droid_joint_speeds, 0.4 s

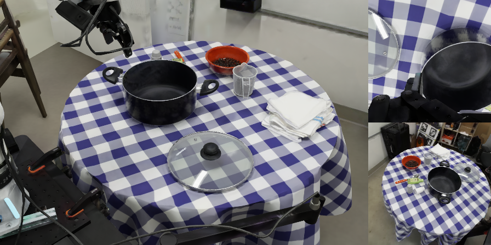R joints 1 -29 7 -154 3 138 8, 423 55 303, 22 2 -98, 2 100 2, 84. Camera -136 -839 884, 52 59 -62, 75 -66 0

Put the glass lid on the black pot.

[-0.17, 0.57, -0.30, 0.27, -0.06, 0.13, -0.42, 0.00]
